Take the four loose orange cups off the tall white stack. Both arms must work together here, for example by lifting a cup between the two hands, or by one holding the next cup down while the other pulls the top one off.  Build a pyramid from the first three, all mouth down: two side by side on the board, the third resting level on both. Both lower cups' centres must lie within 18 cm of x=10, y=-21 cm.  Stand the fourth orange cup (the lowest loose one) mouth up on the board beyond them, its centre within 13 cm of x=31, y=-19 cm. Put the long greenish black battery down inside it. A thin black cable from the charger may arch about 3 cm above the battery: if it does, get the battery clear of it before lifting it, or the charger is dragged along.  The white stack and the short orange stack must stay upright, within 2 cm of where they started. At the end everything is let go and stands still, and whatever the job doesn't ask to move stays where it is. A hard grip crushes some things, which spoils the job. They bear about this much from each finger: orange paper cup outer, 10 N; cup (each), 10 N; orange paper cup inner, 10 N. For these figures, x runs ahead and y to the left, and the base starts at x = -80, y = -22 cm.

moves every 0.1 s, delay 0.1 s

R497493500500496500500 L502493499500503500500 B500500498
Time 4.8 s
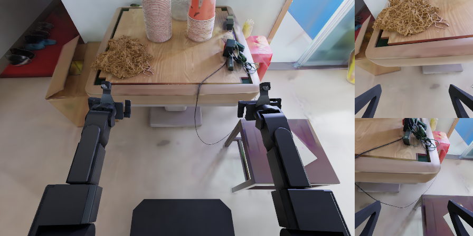C558 R577629345510552585599485497099e581605227 L437630347491555583599516501099e430605230

R494487500500493501500 L504484500501506499500
R492473500502488501491 L504472499502512498492
R488463500503484501491 L504463497502515499492
R486457500503482501489 L502458497503516500489
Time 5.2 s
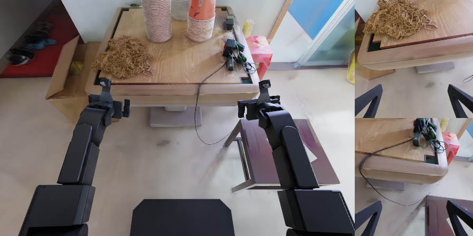C558 R573625344498554584599487511093e585604227 L439625347503556583598513488094e426603230

R485456501502481501494 L506456497503517499494
R484454503503481501490 L505455498502517499490
R485452505504481501493 L505452501503517499494
R485454503503481501490 L503449503504516499490
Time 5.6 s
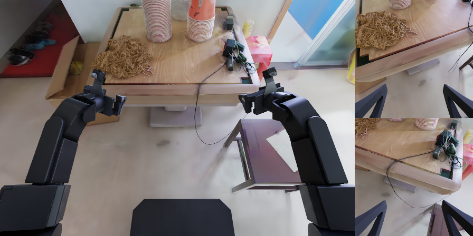C558 R565609343470554579591491541078e597599231 L444611343529556577591509459078e412597231

R485456502502481500494 L504452502504517499494
R485456502502481500490 L504454501503517500490
R484457502502481501493 L504455501502516500494
R484458503502481501490 L506456501502517499490
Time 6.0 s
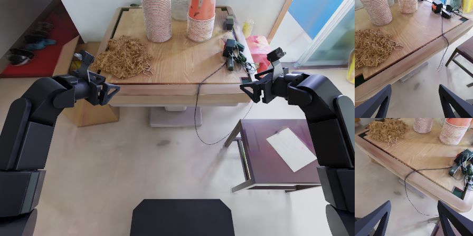C558 R558594342448553567576493564065e606591240 L446594342549554569578507438066e402589238

R486462503501481501494 L508460500501518499494
R487464504500482501490 L505463501500517500490
R489468504498483500493 L504464501500516500494
R488467504498482500490 L504463501500516500490
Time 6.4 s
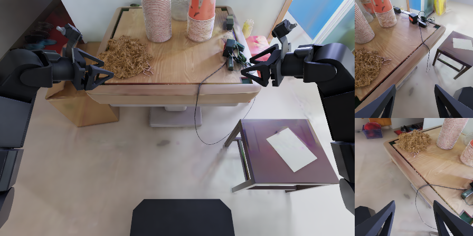C558 R551580341431551552557494582054e611583251 L449580340565552555562506421055e395580246

R488466505499482500494 L505463501499517499494
R489467506499483500490 L505464502499517500490
R488468505498483501493 L504465502499516500494
R487468505497483500490 L505465501499516500490
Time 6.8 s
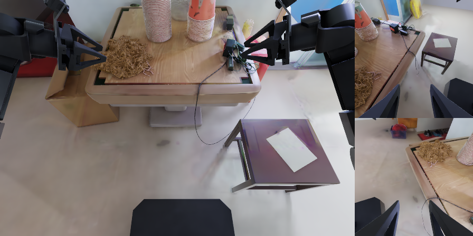C558 R542563340418550527528496596039e614569267 L453563338580550533536503407040e389566258

R488467506497483500494 L505465501499516501494
R488467506498483500491e505447535 L505466502499516501490
R488470507498485500494e503443533 L505467502499515501494e493449527
R495479507498489497494 L503476503498510501494e493453520
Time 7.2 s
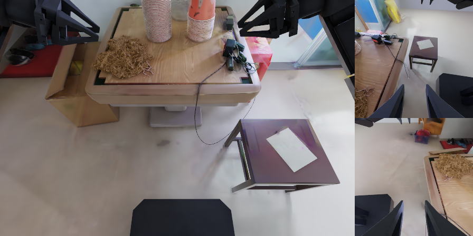C558 R536551339413549505504498600029e614556279 L456551337586549513514502401029e387554268

R498486507498493498500 L499484502498507503500
R498495505497497500500 L500493501499503501500
R498500505e500490504 L501500503
R497499503e501493502 L501499502e499494502
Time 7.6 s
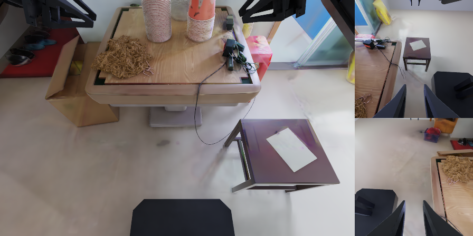C558 R535546340414551496495499600025e614545285 L456545337587550505505500400026e386542273

R500498503 L501498501e499494502
R502497504
R503498503 L499497501
R502498503 L501496501
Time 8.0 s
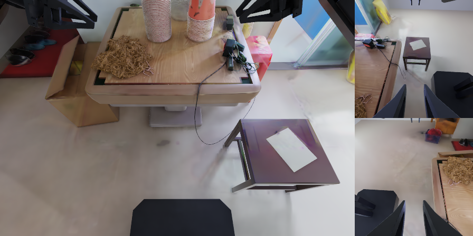C558 R534546340414551495494500600025e614543286 L456546337586550505505500400026e386542273

R501499502 L501497501
hold
hold
hold
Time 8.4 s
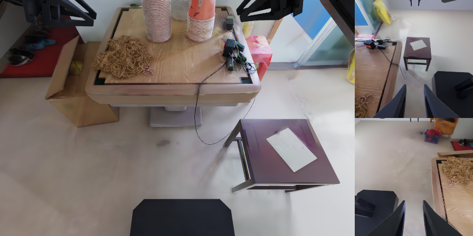C558 R535546341414551495495500600025e614543286 L456545337586550505505501400026e386541273

B505501500
B510502500
B515502500
B519503499
B520504499
B520504500
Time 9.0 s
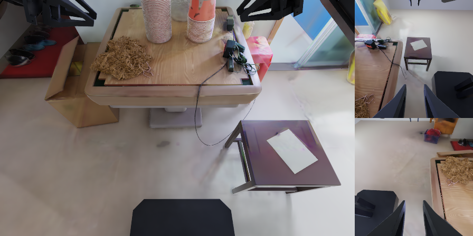C558 R535545345414551495494500600025e614542291 L456544341586550506506501400026e386540277

B520504500
B520504500
B520504500
B520505500
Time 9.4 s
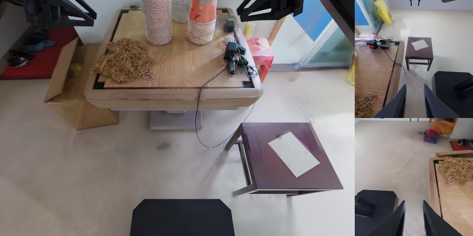C558 R532544346414551495494500600025e612541292 L454543342586550506506501400026e383539277

B520505500
B520505500
B520505500
B520504500
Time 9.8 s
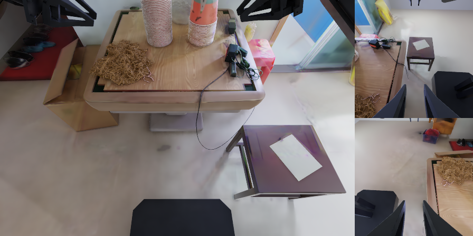C559 R532546344414551496495500600025e612544289 L454546341586550505505501400026e383542276

B520504500
B520504500
B520504500
B520505500
